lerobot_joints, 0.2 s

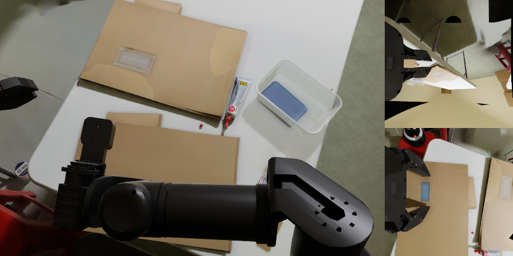R joints -73 -8 104 -111 -142 -6 -79, 267 121 9, 17 8 -98, 27 -96 -3, 101. L joints 54 51 39 -114 141 30 14, 384 388 71, 72 -44 -53, 45 -28 85, 19. Camera 209 -76 767, 31 13 -94, 39 -92 0
{"right_j1.pos": -73.2, "right_j2.pos": -8.2, "right_j3.pos": 104.4, "right_j4.pos": -111.0, "right_j5.pos": -142.2, "right_j6.pos": -6.3, "right_j7.pos": -79.1, "right_grip.pos": 94, "left_j1.pos": 54.3, "left_j2.pos": 51.0, "left_j3.pos": 39.5, "left_j4.pos": -113.8, "left_j5.pos": 140.7, "left_j6.pos": 30.5, "left_j7.pos": 13.8, "left_grip.pos": 18}

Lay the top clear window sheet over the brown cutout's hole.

{"right_j1.pos": -75.2, "right_j2.pos": -9.9, "right_j3.pos": 102.0, "right_j4.pos": -114.4, "right_j5.pos": -144.3, "right_j6.pos": -6.2, "right_j7.pos": -81.5, "right_grip.pos": 96, "left_j1.pos": 54.3, "left_j2.pos": 51.0, "left_j3.pos": 39.5, "left_j4.pos": -113.8, "left_j5.pos": 140.7, "left_j6.pos": 30.5, "left_j7.pos": 13.8, "left_grip.pos": 19}
